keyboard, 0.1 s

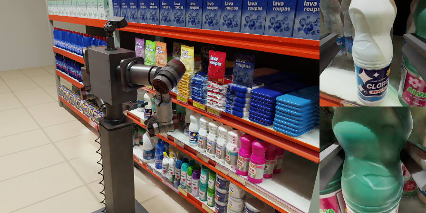R 86 718 1918, 45 10 89, 89 1 -45, 62. L -131 721 2076, 59 8 81, 81 0 -59, 72. Camera 892, 0 34 94, 100 0 0

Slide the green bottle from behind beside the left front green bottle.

R> f1 x35
